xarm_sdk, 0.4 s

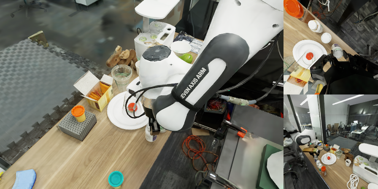R 461 83 101, 0 -1 -100, -62 78 -1, 40. Camera 295 430 723, 34 -56 -75, -86 -52 0
arm.set_servo_cartesian([460.6, 83.5, 100.7, -179.5, -0.7, -141.5])
arm.set_gripper_position(408)

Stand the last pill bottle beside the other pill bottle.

arm.set_servo_cartesian([446.5, 81.3, 78.5, -180.0, -0.2, -140.0])
arm.set_gripper_position(0)
